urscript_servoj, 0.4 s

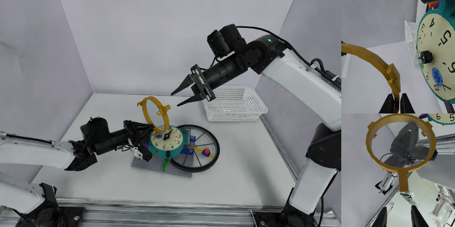R joints 47 103 124 -67 -44 95, 204 -11 393, -17 84 -52, -57 -51 -64, 31. L joints -49 76 25 48 10 100, 243 84 223, 53 -85 -6, 12 14 -98, 6. Camera -174 11 666, 75 0 -66, 2 -100 2
servoj([0.8132, 1.8019, 2.1666, -1.1735, -0.7760, 1.6642]) # right
rq_move(171) # right
servoj([-0.8481, 1.3273, 0.4381, 0.8410, 0.1670, 1.7530]) # left
rq_move(239) # left

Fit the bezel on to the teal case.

rq_move(170) # right
servoj([-0.8596, 1.3181, 0.4482, 0.8815, 0.1696, 1.7448]) # left
rq_move(255) # left
